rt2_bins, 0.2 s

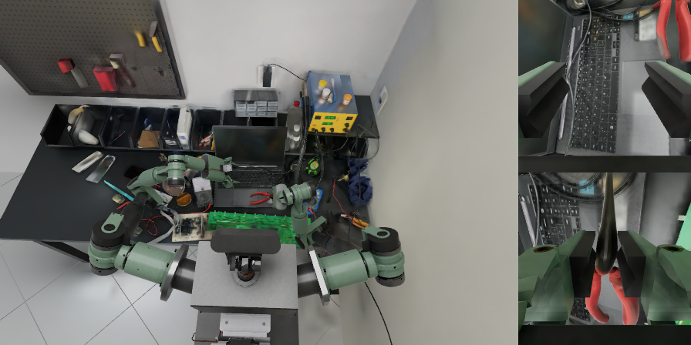R 356 -104 128, 41 7 -91, -91 -2 -41, 16. L 423 72 210, 28 -57 -77, -96 -10 -27, 56. Camera -185 -22 1294, 50 0 -87, 3 -100 2

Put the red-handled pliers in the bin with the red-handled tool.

0 145 145 139 157 147 108 255 110 105 130 124 120 102 47
